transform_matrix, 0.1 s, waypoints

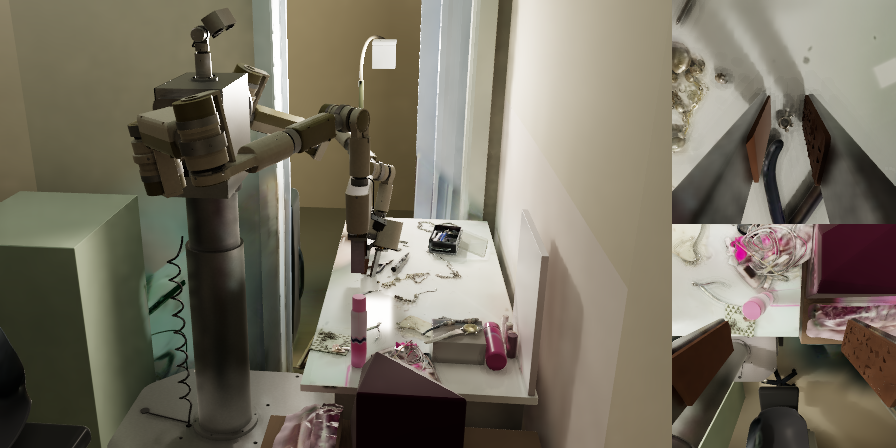R 423 -359 293, 1 0 -100, 0 -100 0, 83. L 412 199 17, -16 -30 -94, -89 45 1, 23. Camera 523 -1775 890, -10 93 -34, 99 11 0
right matrix: 1.000 -0.002 0.007 0.423 -0.002 -1.000 0.001 -0.359 0.007 -0.001 -1.000 0.293; gripper: 0.083
left matrix: -0.418 -0.894 -0.161 0.412 -0.841 0.448 -0.305 0.199 0.345 0.008 -0.939 0.017; gripper: 0.023

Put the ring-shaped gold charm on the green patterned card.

right matrix: 1.000 0.002 0.012 0.423 0.002 -1.000 0.001 -0.358 0.012 -0.001 -1.000 0.293; gripper: 0.084
left matrix: -0.425 -0.891 -0.158 0.411 -0.834 0.453 -0.316 0.199 0.353 -0.003 -0.936 0.017; gripper: 0.005
